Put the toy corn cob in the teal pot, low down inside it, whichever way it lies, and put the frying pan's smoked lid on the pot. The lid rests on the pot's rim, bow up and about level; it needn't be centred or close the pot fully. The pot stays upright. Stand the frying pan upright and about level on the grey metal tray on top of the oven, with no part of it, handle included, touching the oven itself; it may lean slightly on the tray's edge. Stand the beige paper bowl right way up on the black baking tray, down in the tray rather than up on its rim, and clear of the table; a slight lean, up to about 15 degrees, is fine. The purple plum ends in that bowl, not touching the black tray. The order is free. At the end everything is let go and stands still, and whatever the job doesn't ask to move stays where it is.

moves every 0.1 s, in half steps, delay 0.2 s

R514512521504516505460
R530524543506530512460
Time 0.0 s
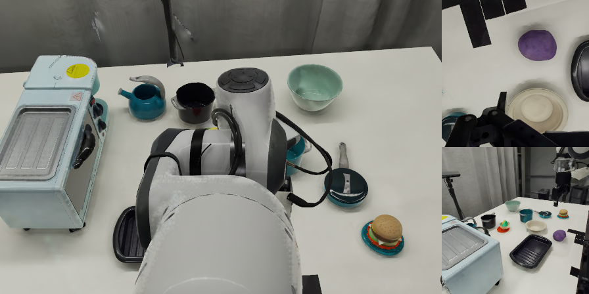C550 R512677360509600500402509517087e492567251

R538544553508534516460
R528552549508534516469
R520554540509536514478
R521554538509536514487
R524556538508534516500
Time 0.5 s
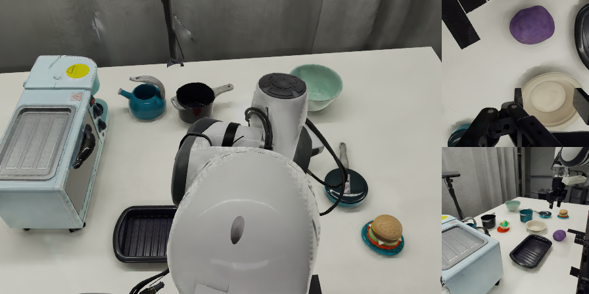C550 R519686370499600505410497543054e494567264

R521556538508534516500
R512534524506520509500
R510528520505514506500
R507524520504520508500
R515534524504520508500
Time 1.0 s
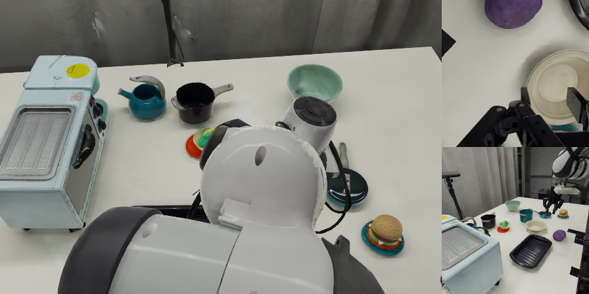C550 R525699378490599512426484565045e497569279

R511526518504512505500
R506514515504508505500
R506510512502506504500
R508514513502504501500
R508512513502504501500
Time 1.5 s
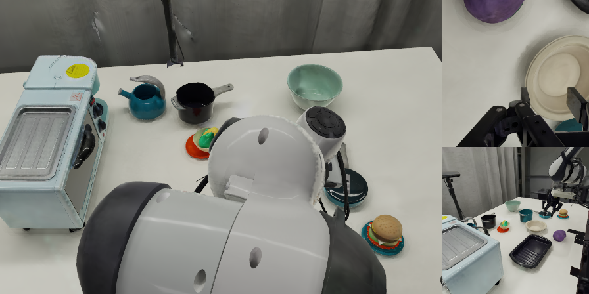C550 R527704381486598516436479574045e498570285

R504510511
R504510511502504501500
R507512510502506501500
R504506508
R501502506
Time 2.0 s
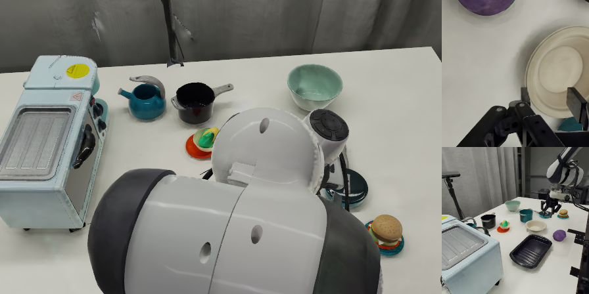C550 R529707384486597518439477576045e498572289

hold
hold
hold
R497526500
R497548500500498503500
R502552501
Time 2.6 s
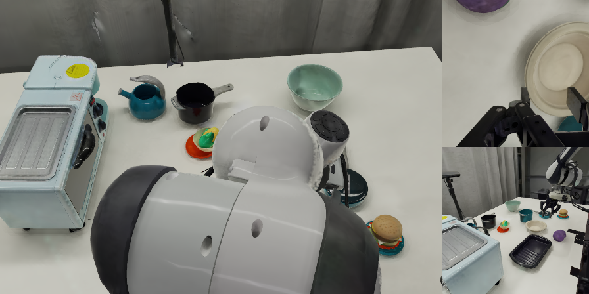C550 R529708385486597518440477576045e499572291

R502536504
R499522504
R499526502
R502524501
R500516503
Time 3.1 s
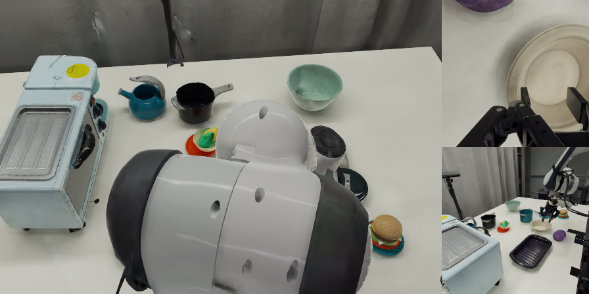C550 R529719384484597518440476576045e500576298

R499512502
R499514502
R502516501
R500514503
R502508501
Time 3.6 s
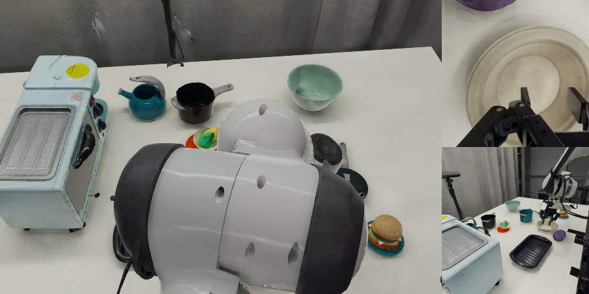C550 R529723384484597518439476576045e500578301

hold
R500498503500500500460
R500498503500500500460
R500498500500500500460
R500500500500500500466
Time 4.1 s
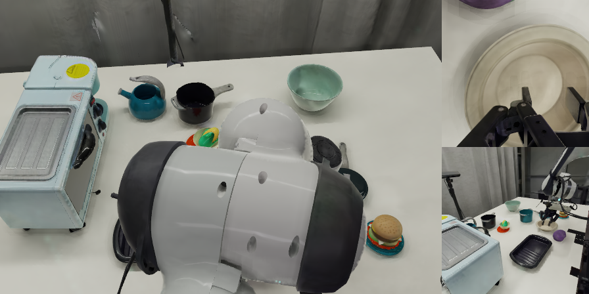C550 R529724385485597518440476576038e501578303

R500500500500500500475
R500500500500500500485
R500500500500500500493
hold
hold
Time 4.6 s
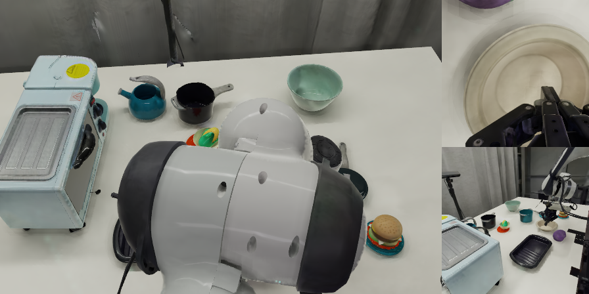C550 R529724385484597518439476576000e501578303

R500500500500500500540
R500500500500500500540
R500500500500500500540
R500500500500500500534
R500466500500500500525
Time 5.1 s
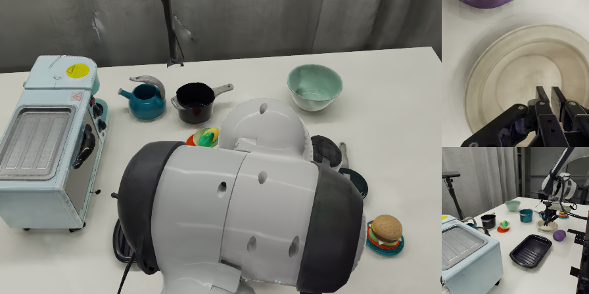C550 R529724385484597518439476576015e501578302

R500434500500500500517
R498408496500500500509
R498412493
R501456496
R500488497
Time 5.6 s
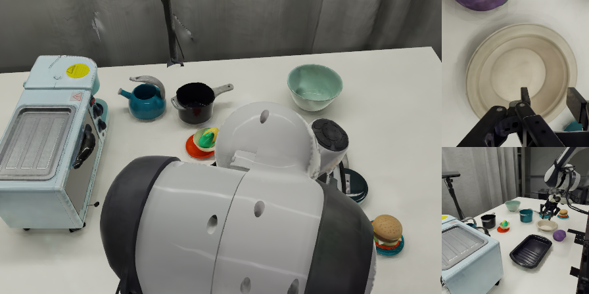C550 R529711385484597519439475576045e499574294

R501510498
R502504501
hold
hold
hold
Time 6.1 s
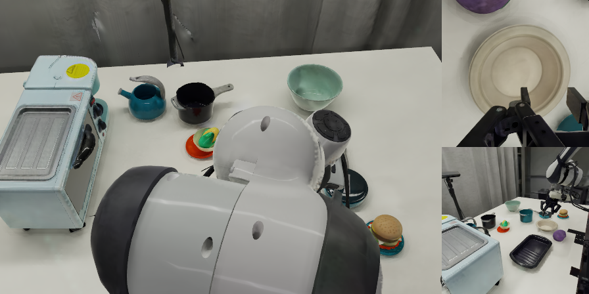C550 R529707385485597518439476576045e499572290

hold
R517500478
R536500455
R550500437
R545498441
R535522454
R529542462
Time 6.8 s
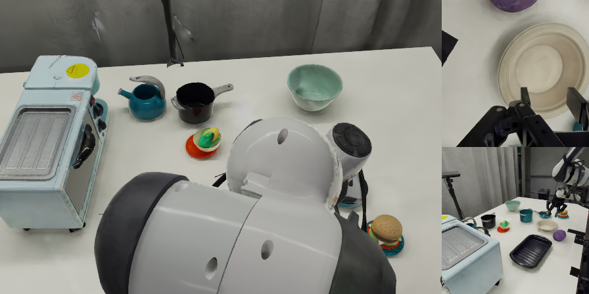C550 R537707376485597518440476576045e500571286

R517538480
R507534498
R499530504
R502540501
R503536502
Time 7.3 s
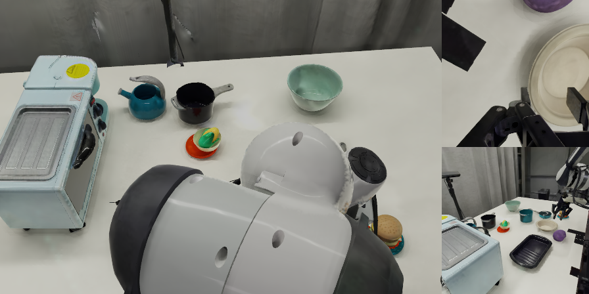C550 R541715369484597518439476576045e502572288

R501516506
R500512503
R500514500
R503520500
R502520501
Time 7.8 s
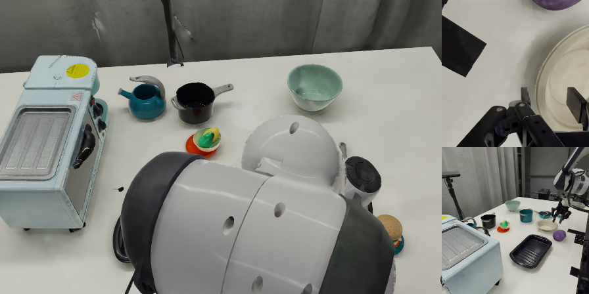C550 R541721369484597518439476576045e503574294

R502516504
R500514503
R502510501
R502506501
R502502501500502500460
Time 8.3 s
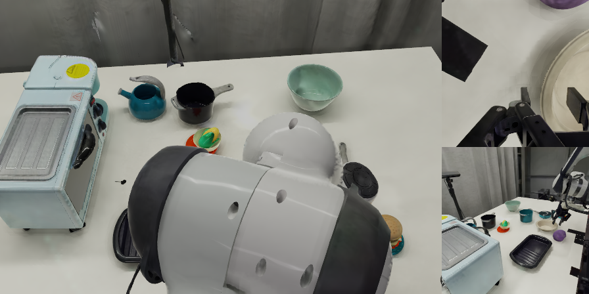C550 R541724369485597518439476576045e503576297

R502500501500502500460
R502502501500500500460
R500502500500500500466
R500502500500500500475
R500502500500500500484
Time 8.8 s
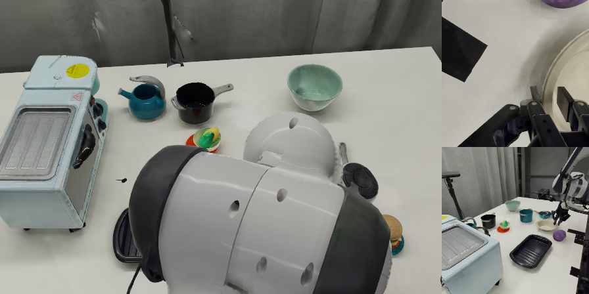C550 R541725369485597518440476576020e504576297

R500502500500500500485
R500502500500500500485
R502468501
R502434501
R480404500500490500490
R458402493499478502490
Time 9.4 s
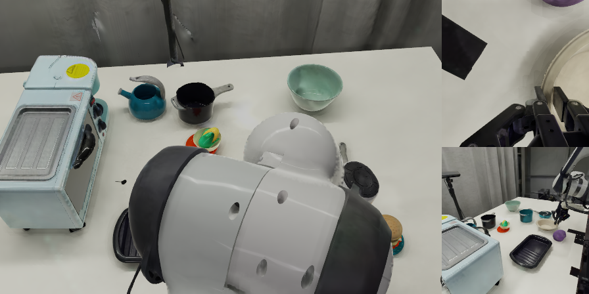C550 R542722370485597519440476576015e503575295

R440442497497472500490
R433476499497472500490
R429500501498470499490
R428498503500470500490
R432494501500470500490
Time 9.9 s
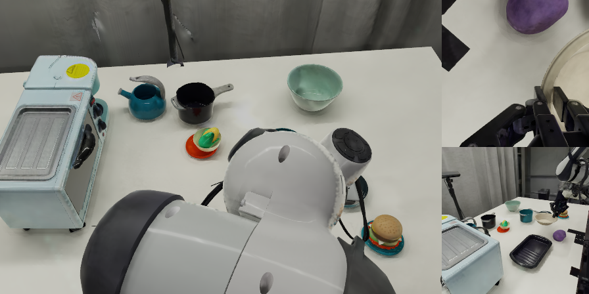C550 R529706371481597515425476561015e499569280

R431498498500470500490
R429500501500470500490
R430500503500470500490
R430502503499470502490
R430502503499470502490
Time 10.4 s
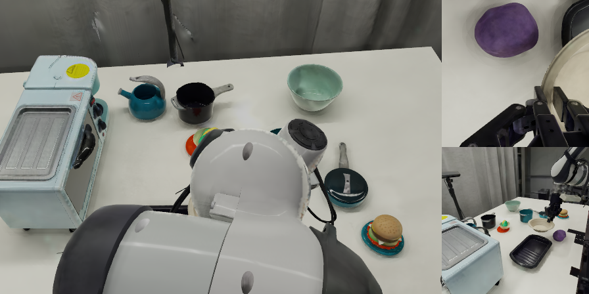C550 R510706372478597509410476537015e496569280

R431504505500470500490
R436506505500472500490
R462504501500482500490
R472504501500486500490
R472502501500486500490
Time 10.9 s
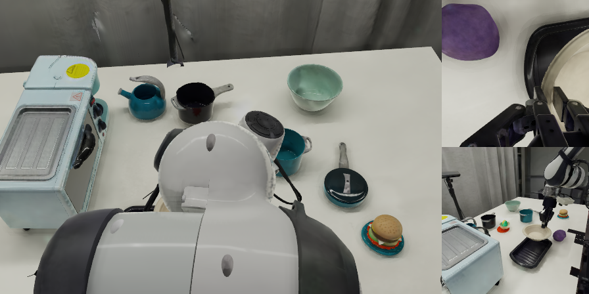C550 R493708373476597503404476513015e493569282

R464504501497486500490
R473502502497488500490
R484500501500492500490
R486500499
R484502498
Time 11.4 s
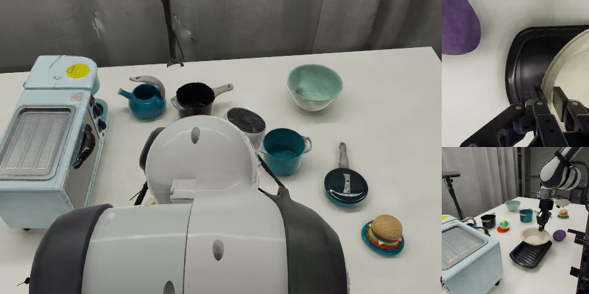C550 R486709374475597500403475502015e491570284

R486502499
R487500500
R486502499
R490500500
R496500499
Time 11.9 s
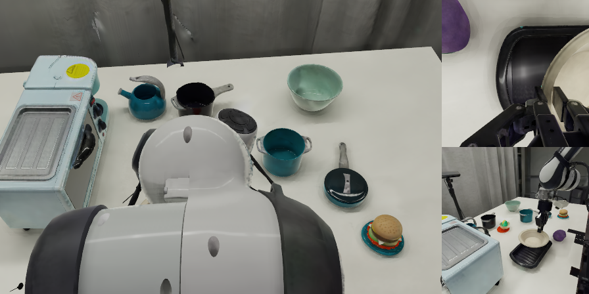C550 R482709374476597500403476501015e491570284

hold
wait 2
R496522499
R491540498
R490550500
R494526501
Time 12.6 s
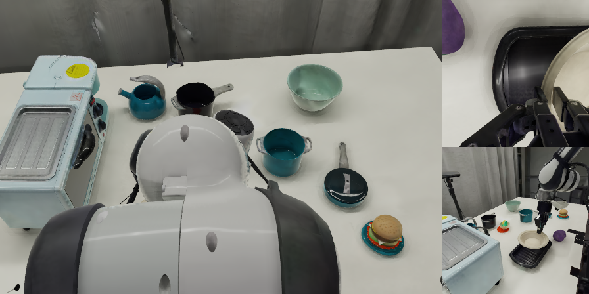C550 R481712374476597500403476501015e490570286

R497514500
R497516500
R498524499
R499522502
R498514503
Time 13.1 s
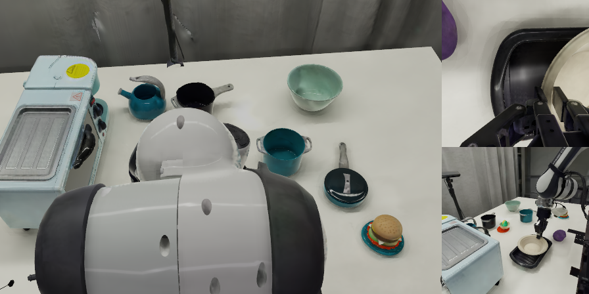C550 R480719373476597500403476501015e490572292

R498512503
R499514502
R499514502
R499508502
R500508500
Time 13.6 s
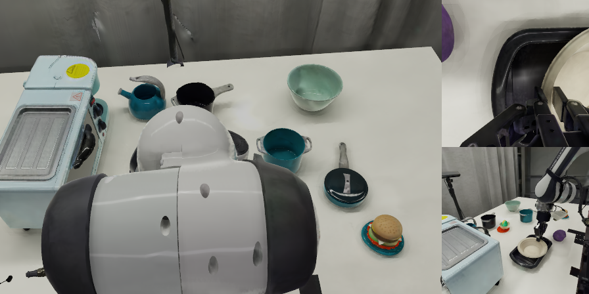C550 R480723373476597500403476501014e489574295

R500506500500498497522
R500506500500498497522
R500506500500500497522
R500502500500500500514
R500498500500500500505
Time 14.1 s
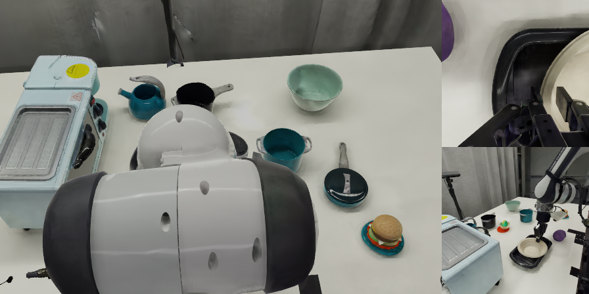C550 R480724373476597500403476501027e489574296

hold
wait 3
R505468496501492498500
R510438493501484496500
R531432478502472491500
R547454468504466488500
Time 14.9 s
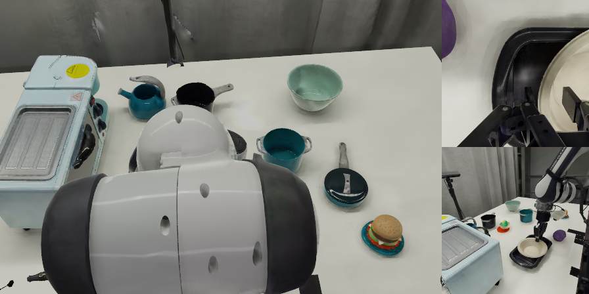C550 R480721373477597500403477496036e489573294

R558478463504462488540
R558476463504462488540
R559476462504464488540
R559482462506464489540
R556490462506464489532
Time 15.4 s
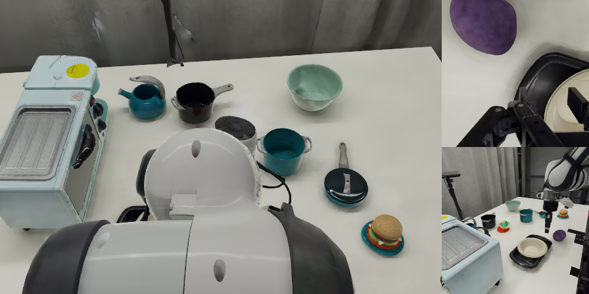C550 R492710366487599497407487465051e492568279

R550492470504468491524
R535496476503478492515
R529498482502484494507
R525502484501488496500
R524502485502490497500
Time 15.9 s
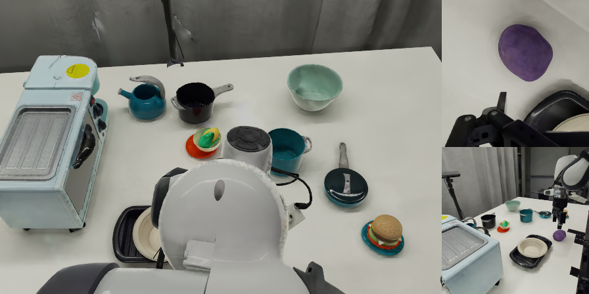C550 R504707358496600498419496441088e493567269

R520500490502492497500
R514500491502492497500
R514500491501494498500
R513502492501494498500
R514502491501494498500
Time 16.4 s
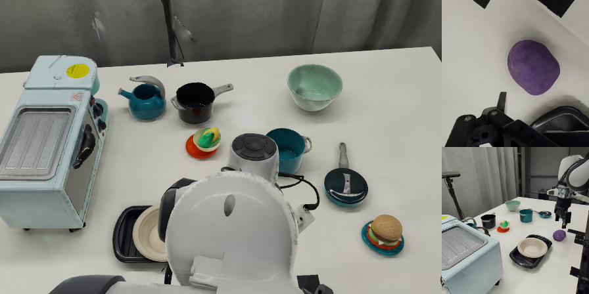C550 R509707355499600499424499435088e494567266

R512502494501494498500
R508500496
hold
hold
hold
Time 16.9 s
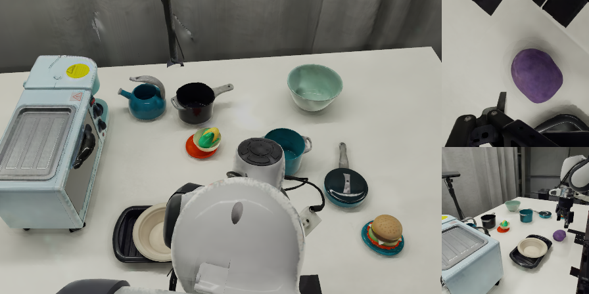C550 R511707353500600499427500432088e494567266

R503530500
R504552501
R506550502
R502536507
R500528503
R502536501
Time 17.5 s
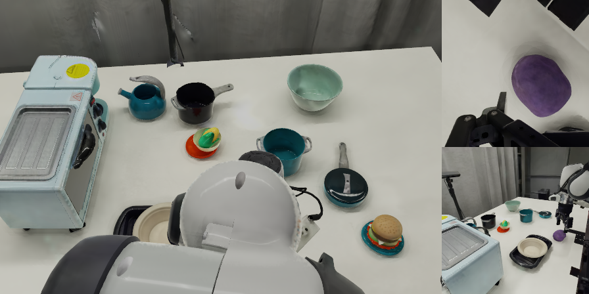C550 R512715353500600500427500432088e495568274

R500532503
R500520503
R500516503
R500518503
R500516503
